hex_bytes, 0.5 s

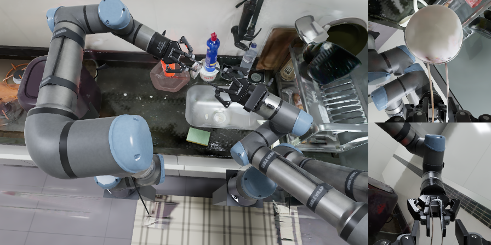R 97 555 413, -84 -7 53, 48 -54 69, 48. L 39 584 477, 89 30 -35, 46 -53 71, 26. Camera 1005, 0 91 41, 100 0 0

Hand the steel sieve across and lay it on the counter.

7FA800807800800800746A6C5A18629B08ED932FFE
